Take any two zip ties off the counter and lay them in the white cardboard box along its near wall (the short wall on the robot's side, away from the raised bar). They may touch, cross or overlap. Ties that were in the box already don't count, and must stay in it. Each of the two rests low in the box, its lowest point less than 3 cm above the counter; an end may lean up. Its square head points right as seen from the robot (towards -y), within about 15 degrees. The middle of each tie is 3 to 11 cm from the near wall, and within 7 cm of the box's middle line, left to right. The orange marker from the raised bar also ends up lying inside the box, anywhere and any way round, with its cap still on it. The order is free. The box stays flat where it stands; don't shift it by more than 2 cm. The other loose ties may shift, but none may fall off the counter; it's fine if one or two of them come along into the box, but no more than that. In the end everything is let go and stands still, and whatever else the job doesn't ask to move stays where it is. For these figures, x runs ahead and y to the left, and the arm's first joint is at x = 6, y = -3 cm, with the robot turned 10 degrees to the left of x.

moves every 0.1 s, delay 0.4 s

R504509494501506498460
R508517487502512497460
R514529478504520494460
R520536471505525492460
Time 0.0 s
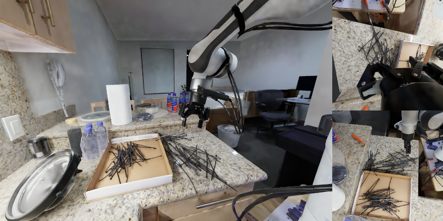C514 R532555370478596485410474465088e602446284

R527543464506531489460
R532547460507536487462
R533548462507536487472
R533547467506535487481
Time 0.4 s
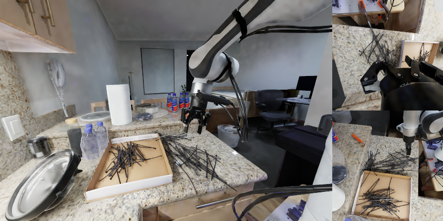C514 R533562366480597488405478479056e602447281

R528542477505530488491
R522538485504527490500
R514530494503520493500
R508525500502514495500
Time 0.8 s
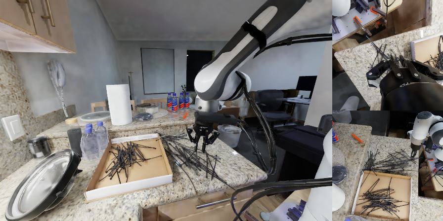C514 R540578353490599495401491512019e601448275

R504517503501508497500
R502510505501505498500
R502505505501503498500
R501502505
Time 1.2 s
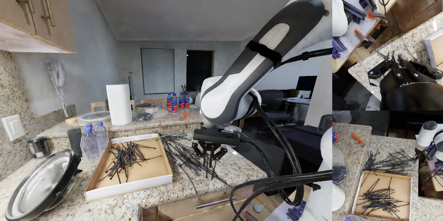C514 R545588348497600499406498533018e598448274

R500500505
R500499505
R500499504
R499499503
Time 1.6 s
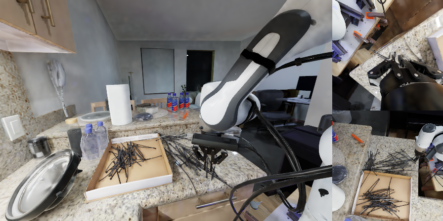C514 R545590348498600499407499536018e595447277

R499500502
R498500501
hold
hold
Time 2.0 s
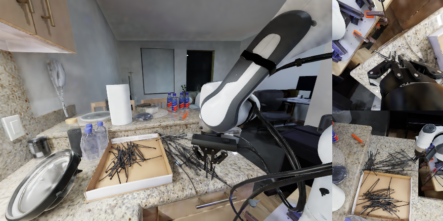C514 R546590349499600500407499537018e595447277

hold
hold
hold
hold
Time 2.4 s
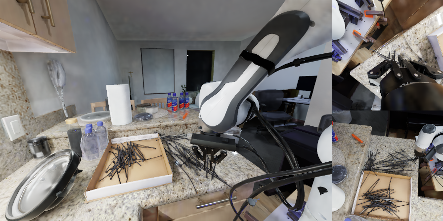C514 R545590349500600500407499537018e595447277

R501502502
R502504504
R502505504
R502507504
R501508505
R501507504500499500500
R501508504
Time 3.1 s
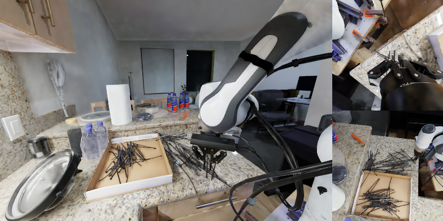C514 R546591350500600500407499537018e594447278

R501508504
R501507504
R501508504
R501508504500498500500
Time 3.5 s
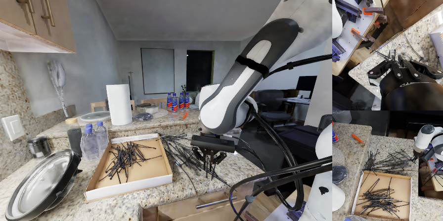C514 R546593351500600501407499538018e593447281

R500508503
R500508502
R500509502
R501508502
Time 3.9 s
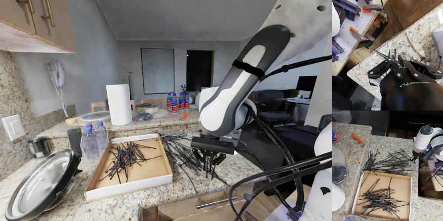C514 R546595352500600501407499537018e591447285

R501509501
R500509501
R500508500
R500509500
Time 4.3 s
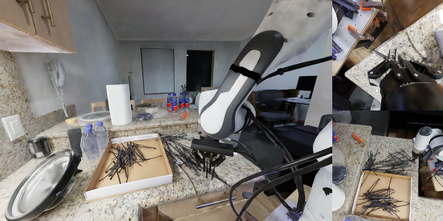C514 R546597353500600501407499536018e590447288

R500509500
R500508500
R501508500
R501507501
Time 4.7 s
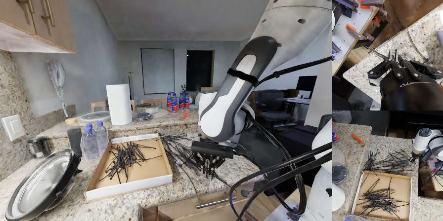C514 R546600353500600501407499536018e588447291

R501506501
R500506500
R500506500
R500506500
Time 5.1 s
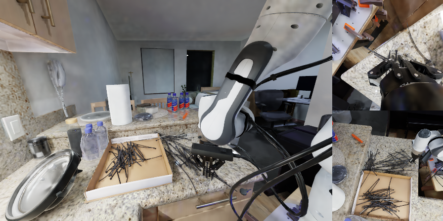C514 R546602353500600501407499536018e587447294

R501507500
R500500500
hold
hold
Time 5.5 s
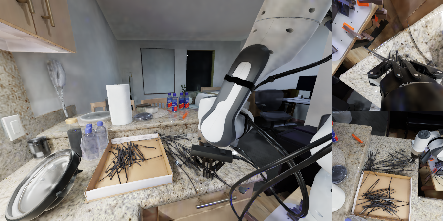C514 R546603353500600501407499536019e586447296

hold
R501500499500500500481
R501500499500500500481
R501500499500500500483
R501500499500500500493
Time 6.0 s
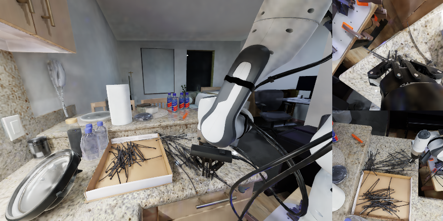C514 R546603353500600501407499536019e586447296

R501500499500500500495
R501500499500500500495
R501500499500500500495
hold
